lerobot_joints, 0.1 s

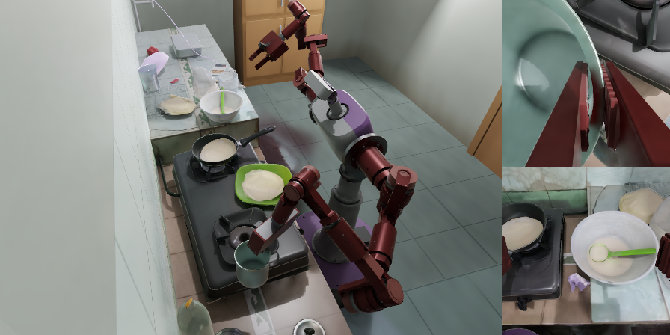R joints 158 24 -52 -117 123 97 41, 257 -470 529, 79 3 -61, 2 -100 -2, 92. L joints -30 40 -34 -101 -95 109 5, 472 412 326, 20 -17 -96, -84 -54 -8, 7. Camera 676 1029 1237, -19 -72 -66, -97 26 0
{"right_j1.pos": 157.6, "right_j2.pos": 24.1, "right_j3.pos": -51.9, "right_j4.pos": -117.3, "right_j5.pos": 122.8, "right_j6.pos": 97.3, "right_j7.pos": 40.9, "right_grip.pos": 100, "left_j1.pos": -30.3, "left_j2.pos": 40.1, "left_j3.pos": -33.9, "left_j4.pos": -101.4, "left_j5.pos": -95.3, "left_j6.pos": 109.4, "left_j7.pos": 5.2, "left_grip.pos": 7}

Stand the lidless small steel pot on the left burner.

{"right_j1.pos": 157.6, "right_j2.pos": 24.1, "right_j3.pos": -51.9, "right_j4.pos": -117.3, "right_j5.pos": 122.8, "right_j6.pos": 97.3, "right_j7.pos": 40.9, "right_grip.pos": 100, "left_j1.pos": -32.0, "left_j2.pos": 44.5, "left_j3.pos": -33.7, "left_j4.pos": -102.5, "left_j5.pos": -97.4, "left_j6.pos": 109.8, "left_j7.pos": 4.2, "left_grip.pos": 0}
